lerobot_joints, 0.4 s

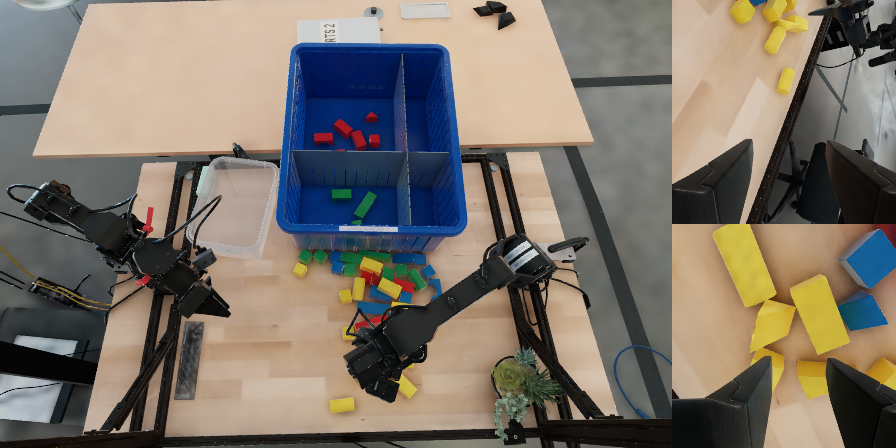R joints 30 125 106 -70 -1 52, -213 -93 92, -3 0 -100, 92 -39 -2, 27. L joints -30 35 37 -37 1 -73, -127 254 222, -42 -70 -57, -52 -33 79, 40. Camera -334 20 1026, 44 0 -90, -2 -100 -1
{"right_j1.pos": 29.8, "right_j2.pos": 124.8, "right_j3.pos": 105.6, "right_j4.pos": -70.1, "right_j5.pos": -0.8, "right_j6.pos": 52.4, "right_grip.pos": 34, "left_j1.pos": -29.6, "left_j2.pos": 35.1, "left_j3.pos": 37.0, "left_j4.pos": -37.3, "left_j5.pos": 1.2, "left_j6.pos": -73.0, "left_grip.pos": 50}

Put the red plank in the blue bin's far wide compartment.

{"right_j1.pos": 19.6, "right_j2.pos": 129.2, "right_j3.pos": 110.1, "right_j4.pos": -70.6, "right_j5.pos": 0.0, "right_j6.pos": 13.0, "right_grip.pos": 33, "left_j1.pos": -29.6, "left_j2.pos": 35.1, "left_j3.pos": 37.0, "left_j4.pos": -37.3, "left_j5.pos": 1.2, "left_j6.pos": -73.0, "left_grip.pos": 51}
